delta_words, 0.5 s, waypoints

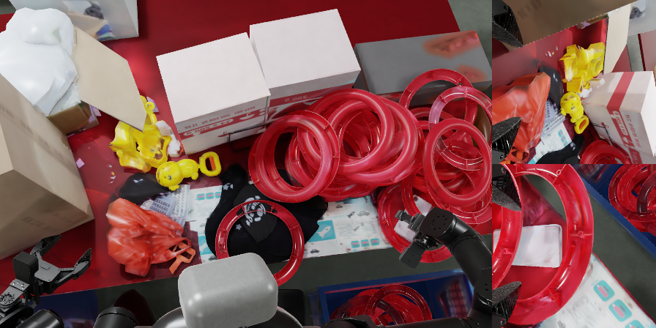R 562 1318 272, 16 96 23, -81 0 58, 92. L -489 1129 191, 29 58 76, 92 4 -38, 92. Camera 1384, 0 94 35, 100 0 0

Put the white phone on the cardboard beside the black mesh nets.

R right 9 down 61 away 10 tipaway 2 ccw 1 tipright 2
